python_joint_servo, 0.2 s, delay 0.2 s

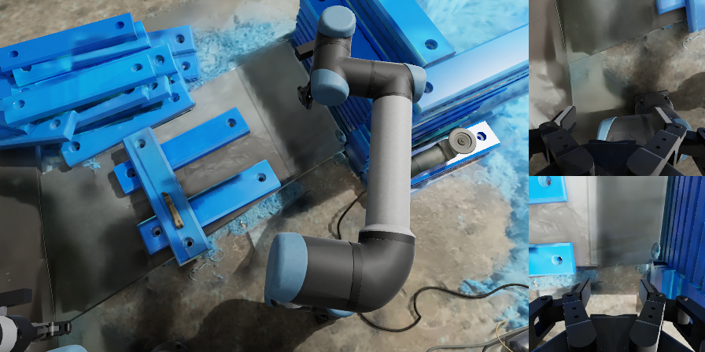R joints -211 -88 86 -86 -91 -34, 495 -417 338, -3 0 -100, 5 -100 -1, 56. L joints -184 -131 110 -68 -90 8, 190 393 360, -3 0 -100, -20 -98 1, 85. Camera 66 -71 1209, 30 -13 -94, -39 -92 0
right.servo_j([-3.683, -1.536, 1.500, -1.506, -1.586, -0.590])
right.gripper.move(0.056)
left.servo_j([-3.205, -2.283, 1.919, -1.179, -1.571, 0.139])
left.gripper.move(0.085)

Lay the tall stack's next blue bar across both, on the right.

right.servo_j([-3.892, -1.409, 1.396, -1.555, -1.574, -0.799])
